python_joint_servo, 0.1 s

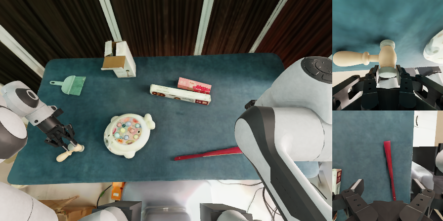R joints 0 -40 1 -154 0 113 45, 328 -248 301, -2 -1 -100, -100 -2 2, 85. L joints 31 30 6 -115 -7 96 -28, 321 464 73, -55 -51 -66, 49 -84 24, 31. Camera 150 7 871, 40 3 -92, 2 -100 -2
right.servo_j([0.001, -0.693, 0.016, -2.692, -0.004, 1.976, 0.782])
right.gripper.move(0.085)
left.servo_j([0.535, 0.532, 0.110, -2.009, -0.122, 1.683, -0.490])
left.gripper.move(0.031)

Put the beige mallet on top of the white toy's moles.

left.servo_j([0.531, 0.506, 0.111, -2.022, -0.116, 1.680, -0.490])
left.gripper.move(0.000)
